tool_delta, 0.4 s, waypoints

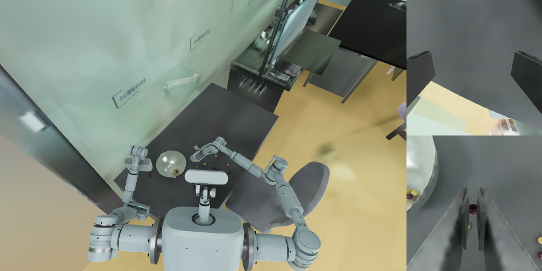R -21 1324 741, -36 86 37, 73 1 69, 7. L -364 1334 591, 0 100 -4, 100 0 -5, 88. Camera 1444, 2 83 56, 100 -3 0

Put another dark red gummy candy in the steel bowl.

R530386513509505484493 L500500500500500500499
